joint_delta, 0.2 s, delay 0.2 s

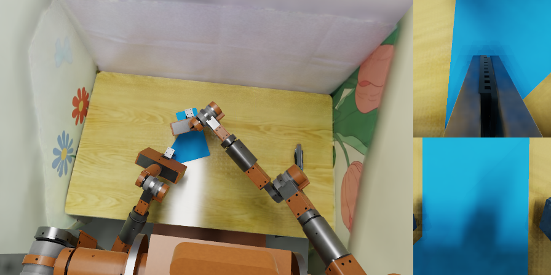R joints 151 -116 -135 -41 18 80 27, 519 130 27, 35 14 -93, 38 -93 0, 87. L joints -75 -104 130 -128 26 92 -3, 377 182 18, 48 -17 -86, -35 -94 -1, 0. Camera 72 36 1247, 31 2 -95, 11 -99 2

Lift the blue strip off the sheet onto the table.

R499495502512498494498501 L500500500501500504500500
